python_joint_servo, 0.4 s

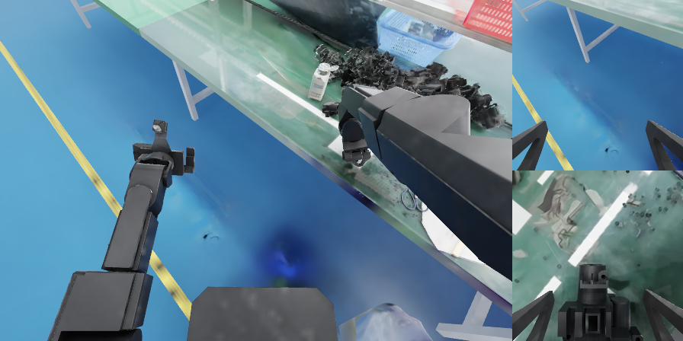R joints -61 1 -66 -2 -32 -61 -32, 649 -292 31, -5 -45 -89, -99 10 0, 90. L joints 5 -9 -1 87 0 1 -35, 601 269 100, 83 9 -54, 1 -99 -16, 99. Torso joints 21. Base. Camera 220 26 617, 52 1 -85, 1 -100 0
right.servo_j([-1.059, 0.023, -1.144, -0.026, -0.550, -1.069, -0.553])
right.gripper.move(0.090)
left.servo_j([0.083, -0.152, -0.014, 1.514, -0.004, 0.011, -0.609])
left.gripper.move(0.099)
torso.move(0.021)
base.move(0.000, 0.000, 0.000)

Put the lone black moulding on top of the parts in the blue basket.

right.servo_j([-1.061, 0.030, -1.150, -0.014, -0.558, -1.065, -0.563])
right.gripper.move(0.091)
left.servo_j([0.083, -0.152, -0.014, 1.522, -0.004, 0.011, -0.609])
